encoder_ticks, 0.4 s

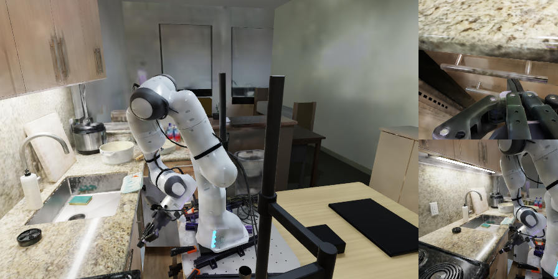R joints 14 24 -40 -172 127 111 20, 296 -41 -32, 70 33 -63, 25 -94 -22, 0. Camera 181 811 673, -20 -94 -29, -98 21 0
2204,2317,1590,90,3494,3306,2276,0

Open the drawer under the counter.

2208,2345,1630,117,3535,3299,2292,0
